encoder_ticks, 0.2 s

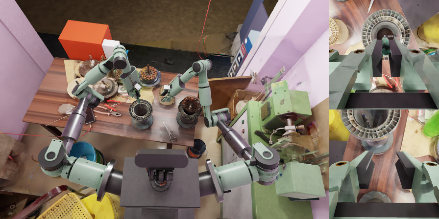R joints 158 -100 -78 -67 29 120 -59, 496 -6 257, -3 50 -86, 100 7 1, 30. L joints 7 81 -51 -79 -82 119 47, 462 149 324, -12 -15 -98, -80 60 0, 8. Camera -153 3 1345, 46 -1 -89, 1 -100 2
3848,911,1159,1283,2377,3414,1372,30,2127,2975,1467,1153,1114,3401,2584,8

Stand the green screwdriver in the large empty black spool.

3848,912,1157,1283,2379,3413,1374,31,2127,2975,1467,1153,1114,3400,2584,0
